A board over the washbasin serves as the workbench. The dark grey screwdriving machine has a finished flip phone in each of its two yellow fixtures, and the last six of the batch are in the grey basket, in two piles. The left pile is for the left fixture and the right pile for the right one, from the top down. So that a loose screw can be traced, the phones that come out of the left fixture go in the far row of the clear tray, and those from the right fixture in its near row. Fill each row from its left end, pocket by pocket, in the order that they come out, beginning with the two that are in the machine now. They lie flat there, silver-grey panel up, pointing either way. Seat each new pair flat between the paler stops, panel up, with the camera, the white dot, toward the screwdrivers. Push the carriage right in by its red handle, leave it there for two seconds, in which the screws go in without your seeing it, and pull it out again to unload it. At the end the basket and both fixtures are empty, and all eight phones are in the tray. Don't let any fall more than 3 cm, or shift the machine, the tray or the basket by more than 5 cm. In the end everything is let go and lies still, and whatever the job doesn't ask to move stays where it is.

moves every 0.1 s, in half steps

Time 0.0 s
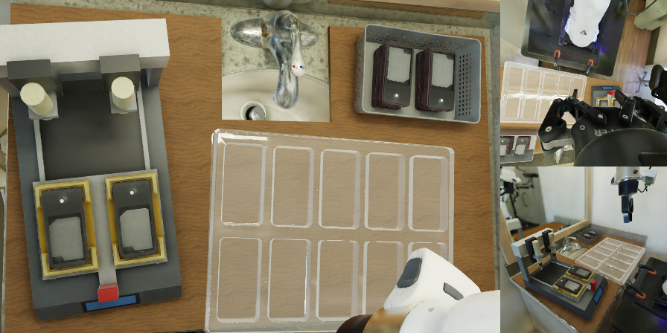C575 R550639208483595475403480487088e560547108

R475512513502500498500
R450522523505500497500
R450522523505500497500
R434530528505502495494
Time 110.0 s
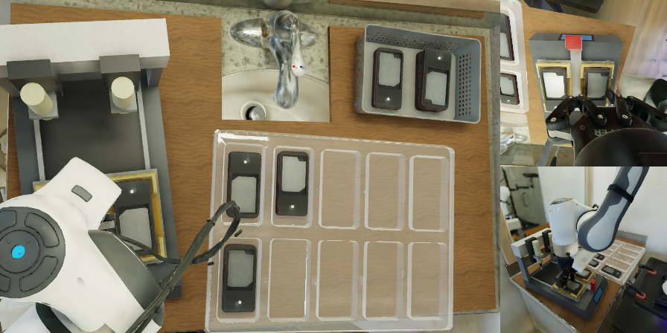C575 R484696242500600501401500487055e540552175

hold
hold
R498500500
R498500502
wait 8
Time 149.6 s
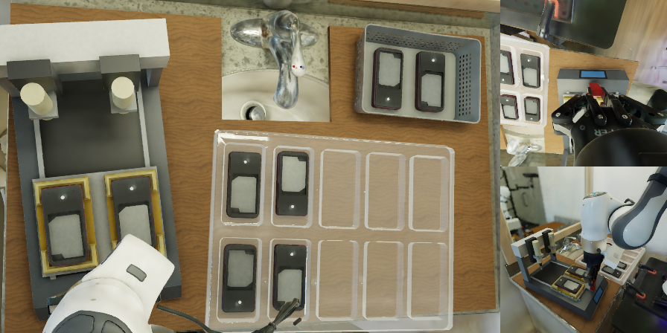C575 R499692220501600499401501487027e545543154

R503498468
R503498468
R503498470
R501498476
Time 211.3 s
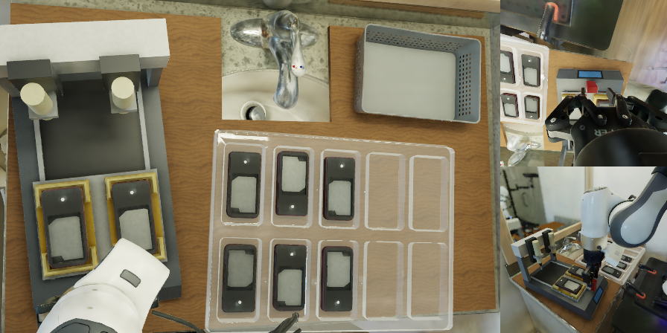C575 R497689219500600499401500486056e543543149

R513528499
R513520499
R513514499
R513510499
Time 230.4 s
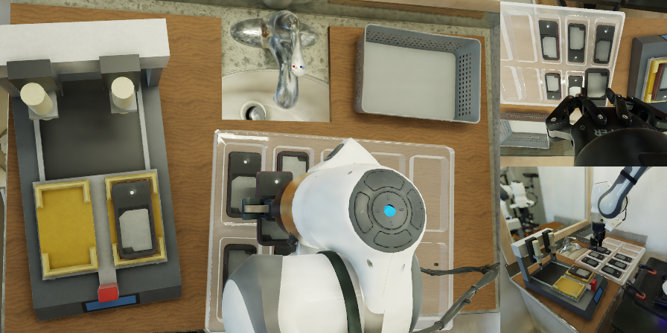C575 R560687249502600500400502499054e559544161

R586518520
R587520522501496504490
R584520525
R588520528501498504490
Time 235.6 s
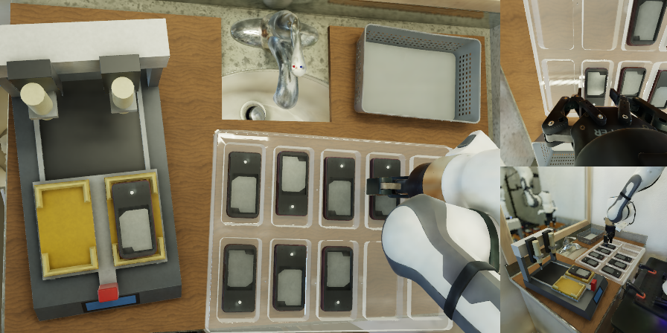C575 R616709257501600500400501503069e590560179

R495436493500498502500
R483396492500496502500
R469368491500494502500
R438366486498492502500
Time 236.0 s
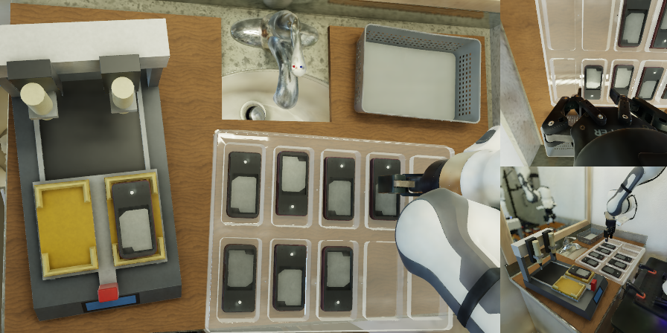C575 R615696257501600501400501503069e584554173

R413374478498492502500
R395412474498492502500
R391446473498492502500
R395472474498492502500
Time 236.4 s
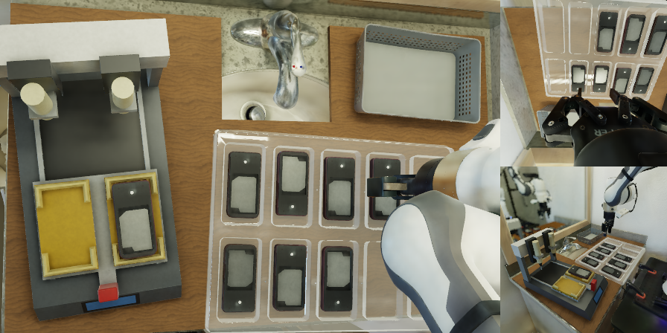C575 R602682256501600501400501499069e572547165

R396490478499494504500
R395496482
R396498487
R395496490500498502500
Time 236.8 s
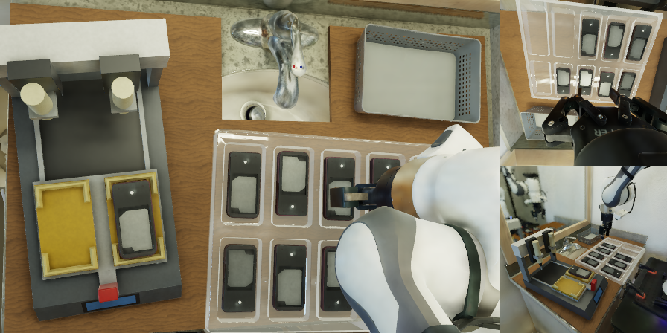C575 R587682252500600499400500496069e566545162

R395494492
R397494495
R397494495504498501500
R397494495
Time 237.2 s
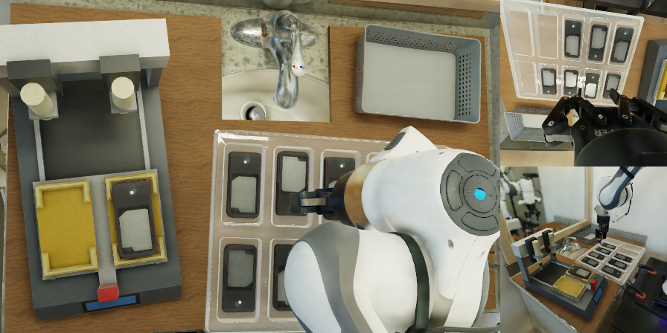C575 R573682251500600498400500494069e561544159

R399496495
R397496495504498501500
R397494495
R396494497
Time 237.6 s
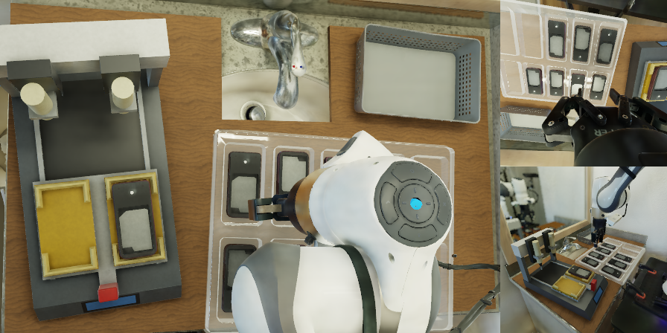C575 R559682249501600498400501493069e556543157

R396494497504498501500
R394494498
R394496498
R394496498503498503500
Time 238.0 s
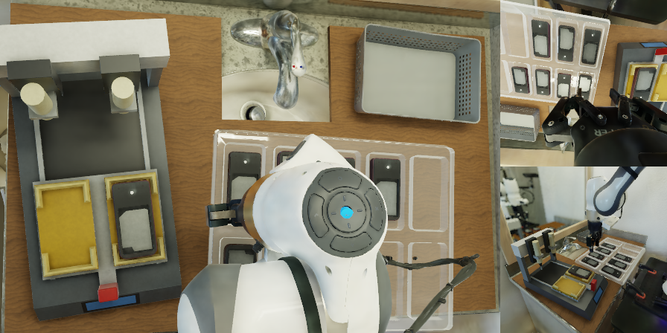C575 R544682247502600499400502491069e553543156

R392496498
R394496498
R391498500503498505500
R389500501
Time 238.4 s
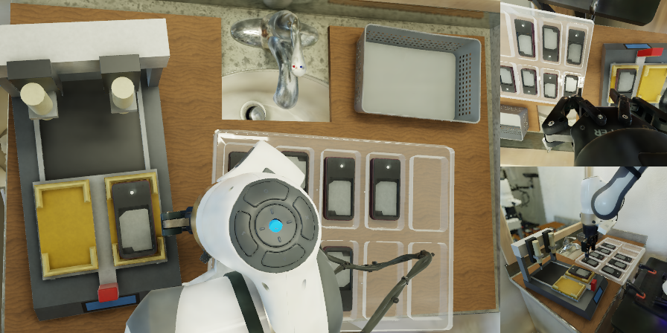C575 R531682245502600499401502489069e550543156

R388500503
R388512505501498504500
R391522508
R401528510501496506500
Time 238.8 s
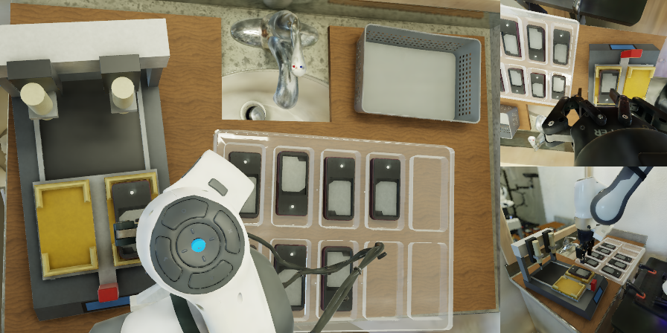C575 R519683243503600500401503488069e549543157

R419540514498498508500
R437544516498498508500
R449542517498498508500
R457540519498500508500
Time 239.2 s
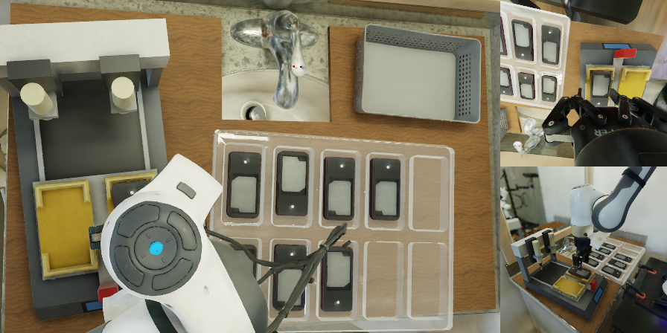C575 R512689242503600500401503487069e552545165

R463528520498500508500
R467524519501500506500
R471520520
R475520519
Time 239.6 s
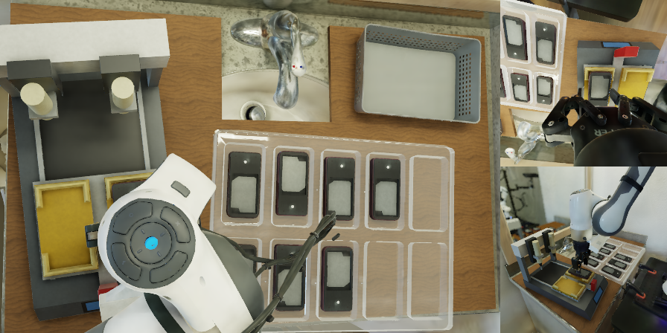C575 R510692243502600500401502486069e554547169

R476522517
R476522517
R476518517
R475514519
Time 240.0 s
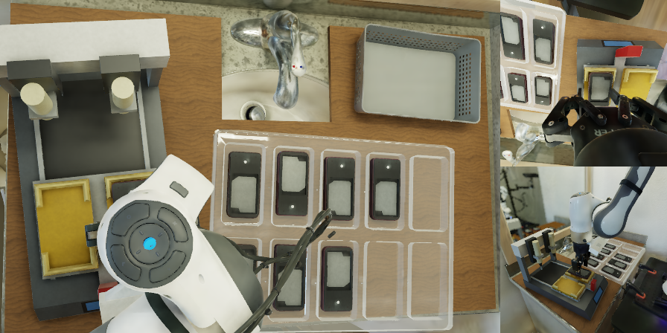C575 R510694243502600500401502486069e554548171

R476512515
R476512515
R476512515
R476512515
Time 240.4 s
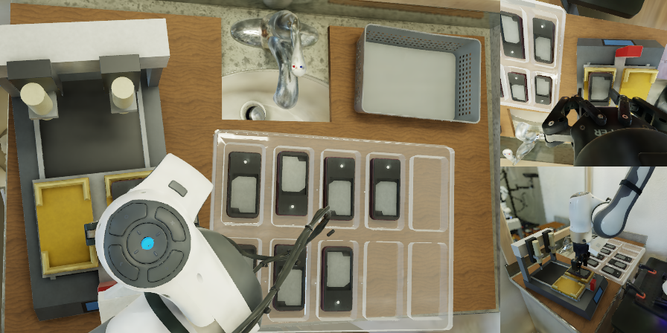C575 R510694244503600501401503486069e554548172

R477512511499500506500
R478512507497500505500
R479512501
R480510497
